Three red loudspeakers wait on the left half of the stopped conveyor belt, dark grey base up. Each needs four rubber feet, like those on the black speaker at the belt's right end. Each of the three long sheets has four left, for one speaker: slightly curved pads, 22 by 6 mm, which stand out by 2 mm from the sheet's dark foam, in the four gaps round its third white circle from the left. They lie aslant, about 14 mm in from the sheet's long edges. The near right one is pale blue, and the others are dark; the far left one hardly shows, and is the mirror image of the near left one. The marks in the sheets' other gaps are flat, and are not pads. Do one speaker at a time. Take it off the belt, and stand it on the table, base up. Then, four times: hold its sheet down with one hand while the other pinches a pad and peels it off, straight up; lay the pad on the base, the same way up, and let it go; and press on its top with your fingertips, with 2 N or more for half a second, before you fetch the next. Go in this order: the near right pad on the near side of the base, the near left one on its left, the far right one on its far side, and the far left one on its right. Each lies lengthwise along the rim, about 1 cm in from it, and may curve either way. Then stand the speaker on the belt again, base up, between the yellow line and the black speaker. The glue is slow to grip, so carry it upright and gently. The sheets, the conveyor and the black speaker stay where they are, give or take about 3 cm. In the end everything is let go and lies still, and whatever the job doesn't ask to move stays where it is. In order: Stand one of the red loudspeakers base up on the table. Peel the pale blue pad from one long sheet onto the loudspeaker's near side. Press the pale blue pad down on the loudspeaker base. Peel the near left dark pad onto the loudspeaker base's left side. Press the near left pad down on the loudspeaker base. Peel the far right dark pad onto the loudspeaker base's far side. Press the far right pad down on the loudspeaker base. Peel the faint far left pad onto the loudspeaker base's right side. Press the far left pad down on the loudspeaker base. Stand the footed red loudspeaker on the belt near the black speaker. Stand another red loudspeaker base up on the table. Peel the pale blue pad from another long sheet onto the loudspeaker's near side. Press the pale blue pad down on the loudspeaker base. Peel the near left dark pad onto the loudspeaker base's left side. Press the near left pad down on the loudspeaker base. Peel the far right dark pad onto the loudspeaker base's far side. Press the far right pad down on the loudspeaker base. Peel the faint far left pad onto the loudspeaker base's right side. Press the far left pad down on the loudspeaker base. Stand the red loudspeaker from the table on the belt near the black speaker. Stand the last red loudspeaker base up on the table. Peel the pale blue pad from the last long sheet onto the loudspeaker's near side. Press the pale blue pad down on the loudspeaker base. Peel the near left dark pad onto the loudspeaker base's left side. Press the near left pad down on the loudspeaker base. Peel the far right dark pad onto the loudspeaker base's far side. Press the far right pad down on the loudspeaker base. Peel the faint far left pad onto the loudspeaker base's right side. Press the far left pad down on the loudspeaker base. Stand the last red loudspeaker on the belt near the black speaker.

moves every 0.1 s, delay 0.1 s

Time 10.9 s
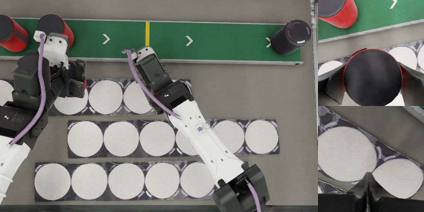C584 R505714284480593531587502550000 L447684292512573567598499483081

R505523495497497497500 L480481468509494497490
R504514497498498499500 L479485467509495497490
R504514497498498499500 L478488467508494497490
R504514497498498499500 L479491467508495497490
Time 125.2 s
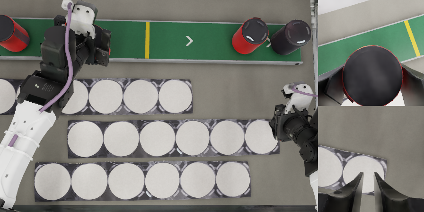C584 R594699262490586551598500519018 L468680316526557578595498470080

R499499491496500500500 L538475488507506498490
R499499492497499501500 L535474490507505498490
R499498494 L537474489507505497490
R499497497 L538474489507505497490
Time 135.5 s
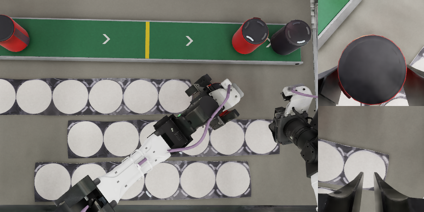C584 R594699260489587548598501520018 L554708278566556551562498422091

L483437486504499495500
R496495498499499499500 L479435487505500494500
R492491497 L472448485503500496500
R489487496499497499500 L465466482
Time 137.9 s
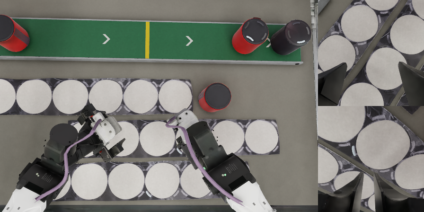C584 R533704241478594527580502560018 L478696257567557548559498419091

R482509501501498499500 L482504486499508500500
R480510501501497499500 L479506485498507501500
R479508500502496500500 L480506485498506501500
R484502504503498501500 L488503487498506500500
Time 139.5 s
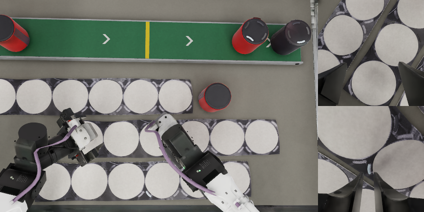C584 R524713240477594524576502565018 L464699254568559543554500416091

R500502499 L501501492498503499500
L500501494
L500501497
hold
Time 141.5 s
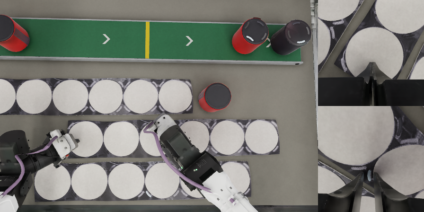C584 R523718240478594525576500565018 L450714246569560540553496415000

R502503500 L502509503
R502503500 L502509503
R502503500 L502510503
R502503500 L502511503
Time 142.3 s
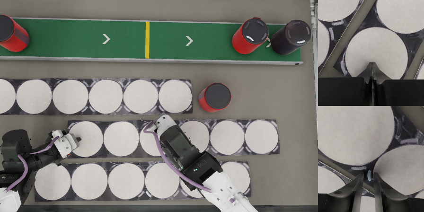C584 R523718240478594525576500565018 L450716247570558541552498414000

R502503500 L500508499
R502503500 L500508499
R502503500 L500508499
R502503500 L499508499
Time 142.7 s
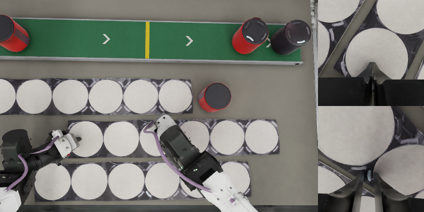C584 R523718240478594525576500565018 L450716247571557541551498414000

R502503500 L499508499
R502503500499499500482 L499508499
R502503500499499500482 L499508499
R502504500499499500489 L499508498
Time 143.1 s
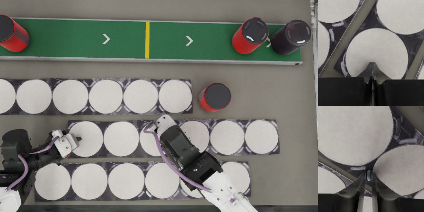C584 R524717241478594526576500565008 L451716247571557541551498414000

R502504499 L499508498
R502503499 L499508498
R501503499 L499508498
R501503498 L499508498
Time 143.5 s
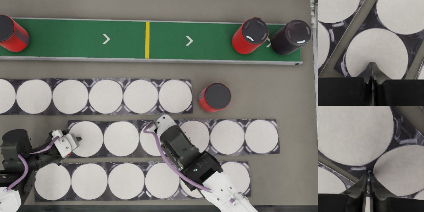C584 R524717241478594526575500566004 L451716247571557541551498414000

R501503498 L499508498
R499494501501500502497 L499508498
R498485503504500504497 L499508498
R496477505506500506497 L499508498
R495468507509500508497 L499508498
R497459510507497507497 L499508498
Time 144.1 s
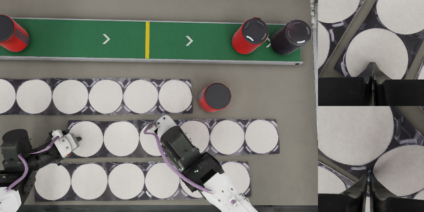C584 R524717241477593527575500566004 L451716247571557541551498414000

R500454513505493505497 L499508498
R510450521502485502497 L499508498
R518446527501479500497 L499508498
R526444531500474499497 L499508498
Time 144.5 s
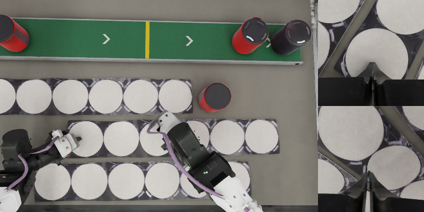C584 R525707246471591529571500570004 L451716247571557541551498414000

R530448528498470498497 L499508498
R532456525496467496497 L499508498
R533463522494465495497 L499508498
R532469518494466495497 L499508498
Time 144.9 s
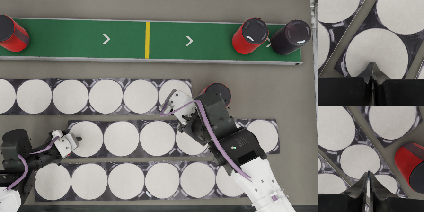C584 R534692260467591524554497584004 L451716247571557541551498414000

R529473514494468496497 L499508498
R523477507495473497497 L499508498
R519484503495474498497 L499508498
R515489500496477499497 L499508498
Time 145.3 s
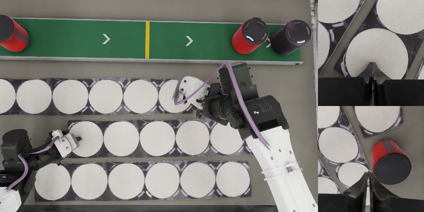C584 R543687270467593513530497595004 L451716247571557541551498414000

R513492500496479499497 L499508498
R510493500497483500497 L499508498
R505494497498486501497 L499508498
R502496494498489501497 L499508498
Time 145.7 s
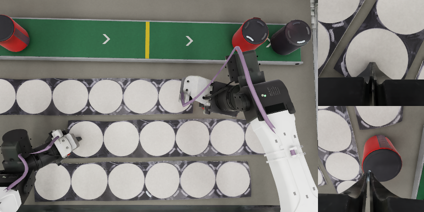C584 R547688273468594506513499599004 L451716247571557541551498414000

R500497493498491501497 L499508498
R499499494498492501497 L499508498
R499501494498493501497 L499508498
R500501493498494501497 L499508498
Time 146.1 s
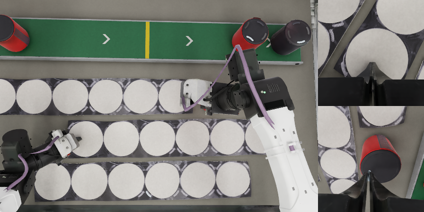C584 R547689274468595503504498600004 L451716247571557541551498414000

R500499493498496502497 L499508498
R499498493498497502497 L499508498
R499496494498499502497 L499508498
R499495494498499502497 L499508498
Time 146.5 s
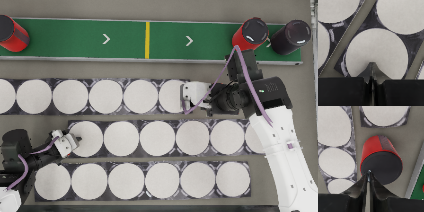C584 R547690273468595501500498600004 L451716247571557541551498414000

R499495493497500502497 L499508498
R499495493497500502497 L499508498
R499495494 L499508498
R499495495 L499508498
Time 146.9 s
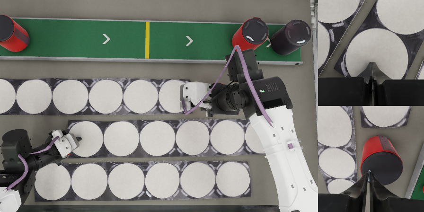C584 R547690273468595501500499600004 L451716247571557541551498414000

R499495497 L499508498
R499495499 L499508498
R500496501 L499508498
R500497502 L499508498
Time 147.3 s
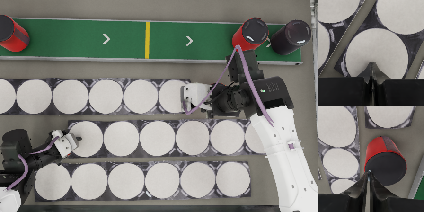C584 R547690271467594499500501600004 L451716247571557541551498414000

R500498502 L499508498
R500499502 L499508498
L499508498
L499508498
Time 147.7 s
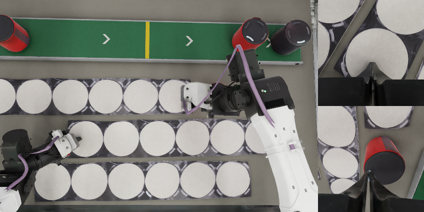C584 R547689272466594499500501600004 L451716247571557541551498414000

L499508498
R500503502 L499508498
R500505504502500500497 L499508498
R500506504 L499508498
R500508504 L499508498
R501511502 L499508498
R501512500 L499508498
R501512499 L499508498
R501509499500500500497 L499508498
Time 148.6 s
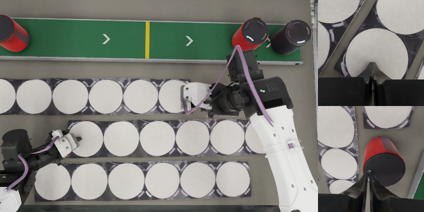C584 R547691272466594499500501600004 L451716247571557541551498414000

R501507500 L499508498
R501505500 L499508498
R500505500 L499508498
R500504499 L499508498
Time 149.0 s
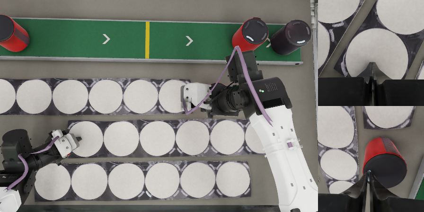C584 R547692272467594499500501600004 L451716247571557541551498414000

R500504499 L499508498
R500504499 L499508498
R500503499 L499508498
L499508498
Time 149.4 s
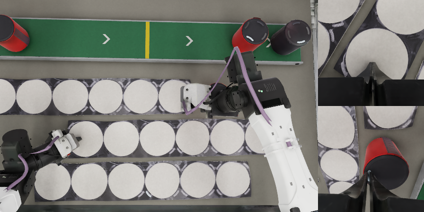C584 R547693272467594499500501600004 L451716247571557541551498414000

L499508498
L499508498
L499508498
L499508498
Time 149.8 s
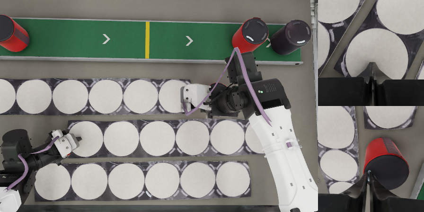C584 R547693272467594499500501600004 L451716247571557541551498414000

L499508498
R500499501500500500514 L499508498
R500499501500500500511 L499508498
R500500501500500500510 L499508498
L499508498
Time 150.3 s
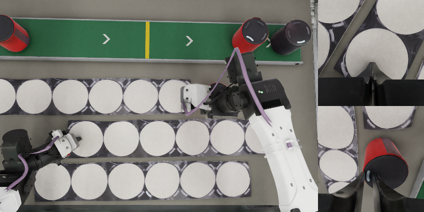C584 R547693272466594500500500600015 L451716247571557541551498414000

L499508498
L499508498
R500492499501500500500 L499508498
R500484500504500501500 L499508498
R500483500504500501500 L499508498
R500482499505500501500 L499508498
R500486496504500501500 L499508498
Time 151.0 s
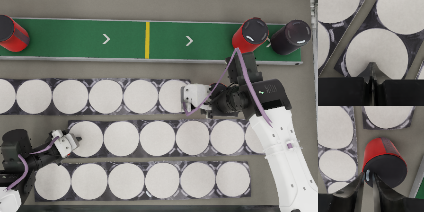C584 R547692272466594501500499600015 L451716247571557541551498414000

R500490494 L499508498
R500494494 L499508498
R499495496 L499508498
R499495499 L499508498
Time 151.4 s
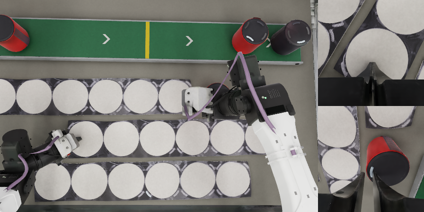C584 R548691270466594501500499600015 L451716247571557541551498414000

R499494500 L499508498
R499494499 L499508498
R499493499 L499508498
R499494499 L499508498
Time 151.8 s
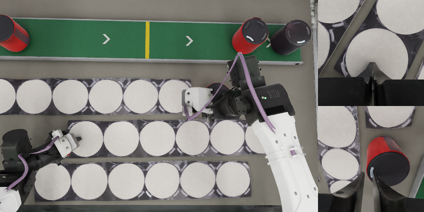C584 R548691270466594502500498600015 L451716247571557541551498414000

R499495500 L499508498
L499508498
L499508498
L499508498
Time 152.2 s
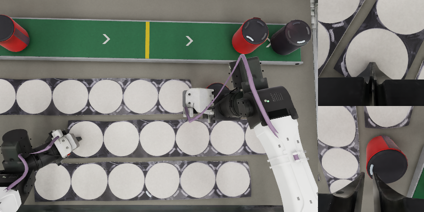C584 R548689270466594504500496600015 L451716247571557541551498414000

L499508498
L499508498
R500505500498500499493 L499508498
R500509500497500499493 L499508498
R500511500496500499495 L499508498
R500513500495500499500 L499508498
R500516500495500498500 L499508498
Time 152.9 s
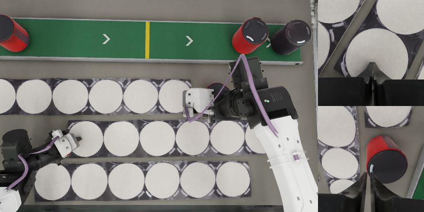C584 R548689270466594503500496600007 L451716247571557541551498414000

R500517500494500498500 L499508498
R500516500495500499500 L499508498
R500513500496500499500 L499508498
R500510501497500499500 L499508498
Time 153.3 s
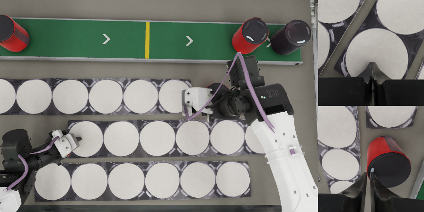C584 R548692270466594501500499600007 L451716247571557541551498414000

R500509501497500499500 L499508498
R501509500497500499500 L499508498
R500509500497500499500 L499508498
R500508501497500499500 L499508498
R500507501 L499508498
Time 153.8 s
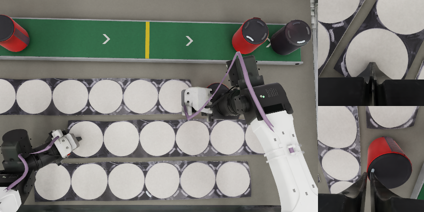C584 R548693270466594500500500600007 L451716247571557541551498414000

R500506501 L499508498
R501506500 L499508498
R501506500 L498508498
R501506500 L499508498
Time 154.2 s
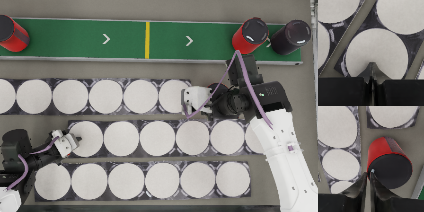C584 R548693270467594499500501600006 L451716247571557541551498414000

R500506500 L499508498
R500506500 L499508498
R500506500 L499508498
R501506500 L499508498
R501493500502500500500 L499508498
R501480500506500501500 L499508498
R501472500509500502500 L499508498
R501463500512501502500 L499508498
R495460497511508502500 L499508498
R489462493508515501500 L498508498
R482474489504522500500 L499508498
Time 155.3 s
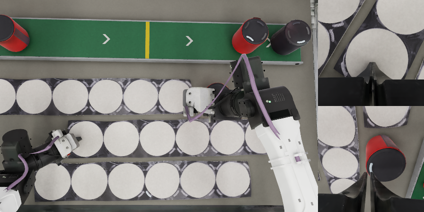C584 R547686270465594506502495600006 L451716247571557541551498414000

R476485486502526499500 L499508498
R475493485501530499500 L499508498
R477494486502532499500 L499508498
R478494489504534499500 L499508498
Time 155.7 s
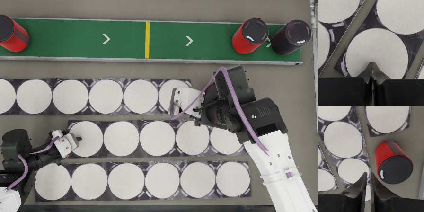C584 R539685265468594510522497598006 L451716247571557541551498414000

R478494491505534499500 L499508498
R477495492505534500500 L499508498
R477495493505535500500 L499508498
R478496493506535501500 L498508498
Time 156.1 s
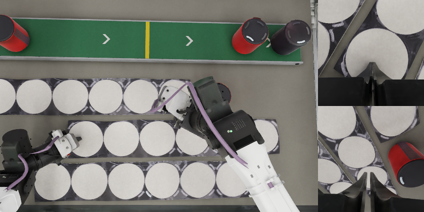C584 R531688260474595516547498588006 L451716247571557541551498414000

R478497493506535501500 L498508498
R478499492506535501500 L499508498
R478498493506535501500 L499508498
R478500494506535501500 L499508498
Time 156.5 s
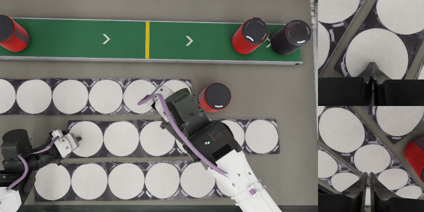C584 R524690256481596522570498572006 L451716247571557541551498414000

R479503494506535501500 L499508498
R479508494505535500500 L499508498
R479511494504535500500 L499508498
R479513494504535500500 L498508498
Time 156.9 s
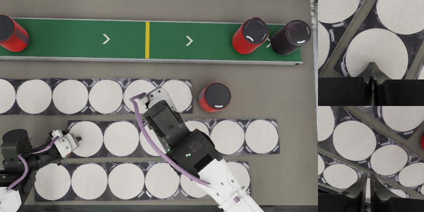C584 R516692251488595527587497549006 L451716247571557541551498414000

R479510494505535500500 L499508498
R478508495506535500500 L499508498
R477506496506534501500 L499508498
R478505497506534501500 L499508498
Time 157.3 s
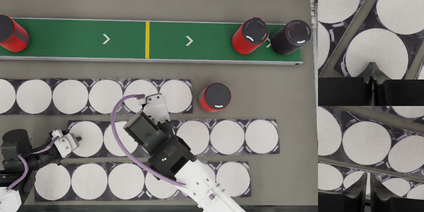C584 R509698246497596528597497523006 L451716247571557541551498414000

R480505496506534500500 L499508498
R481506495506534500500 L499508498
R482507495506534499500 L499508498
R485508495506534499500 L499508498
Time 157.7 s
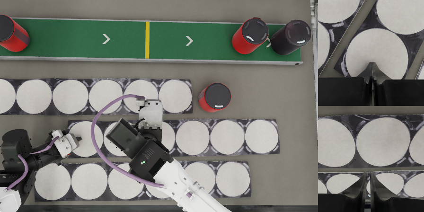C584 R501703243503596528600498494006 L451716247571557541551498414000

R487507496507534499500 L499508498
R490507497507534498500 L499508498
R491506498507533498500 L499508498
R496501501506525498500 L499508498
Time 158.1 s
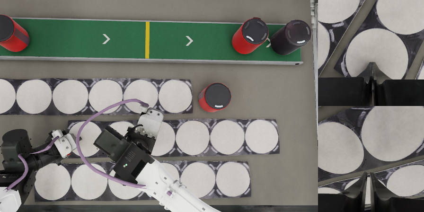C584 R495708239511596526594498465006 L451716247571557541551498414000

R500501502506524498500 L499508498
R502500503506523497500 L499508498
R502499504506520497500 L499508498
R503501503506515497500 L499508498
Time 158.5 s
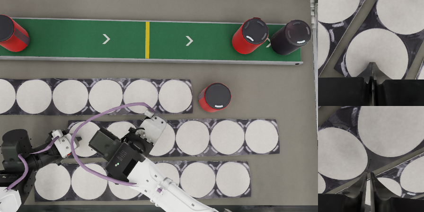C584 R492711239516596523583499445006 L451716247571557541551498414000

R506501502506510496500 L499508498
R506501503506507496500 L499508498
R507504502505506496500 L499508498
R507506502505505496500 L499508498
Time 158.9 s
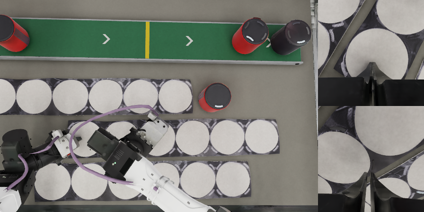C584 R491713238518596522577500436006 L451716247571557541551498414000

R508505502505504495500 L499508498
R507503503505502496500 L499508498
R506501503505501496500 L499508498
R506499503505500496500 L499508498
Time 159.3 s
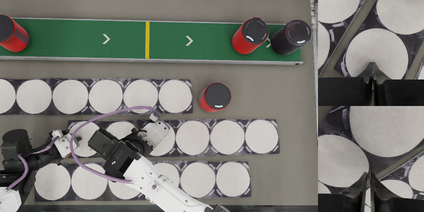C584 R492715238519596521575500434006 L451716247571557541551498414000

R506498503505500496500 L499508498
R506498503505500496500 L499508498
R506499503504500496500 L499508498
R505498502503500497500 L499508498
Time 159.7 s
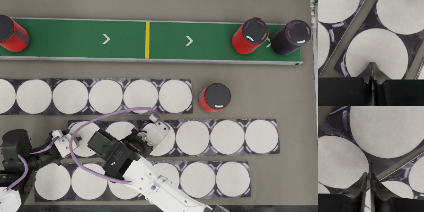C584 R492715238521595523575500433006 L451716247571557541551498414000

R504498502 L499508498
R503498501 L499508498
R502498499 L499508498
R501498499 L499508498
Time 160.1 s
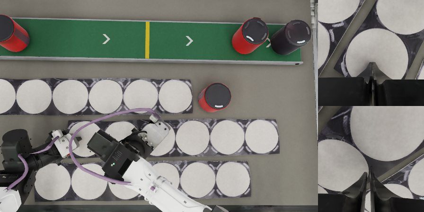C584 R493715239523594526575500433006 L451716247571557541551498414000

R501498499 L499508498
R501498499 L499508498
R500498499 L498508498
R500498499 L498508498
L499508498
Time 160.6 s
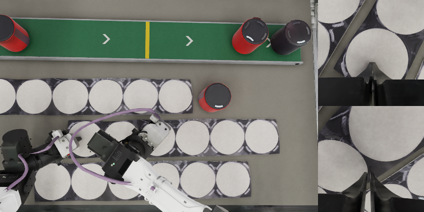C584 R493715239523594525575499433006 L451716247571557541551498414000

L499508498
R499498500 L498508498
L499508498
L499508498
L499508498
L499508498
L499508498
L498508498
L499508498
R500501500500500501512 L499508498
R501504499501500502512 L499508498
R501506499501500502509 L499508498
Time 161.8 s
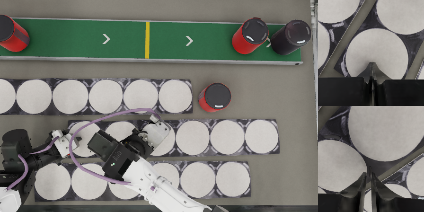C584 R494715239524594525575499433013 L451716247571557541551498414000

R500507500 L499508498
R496505502501500503500 L499508498
R496505503 L499508498
R497504502 L499508498
